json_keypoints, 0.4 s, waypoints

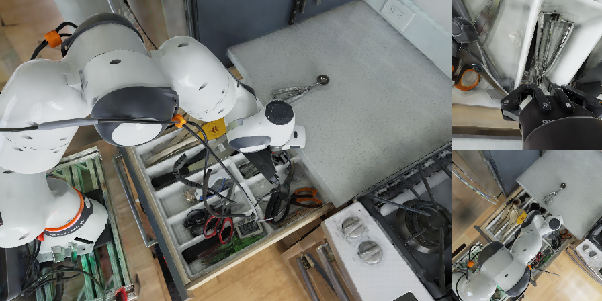R 626 1 -134, 14 10 -98, -30 95 5, 27. Camera 299 -345 783, 18 41 -89, 92 -39 1
{"arm": {"points": [608.7, -11.1, -16.1, 632.7, -21.4, -135.6, 618.7, 23.1, -133.1]}}

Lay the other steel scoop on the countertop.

{"arm": {"points": [612.8, -11.2, -20.2, 637.0, -21.2, -139.6, 622.8, 23.4, -137.0]}}
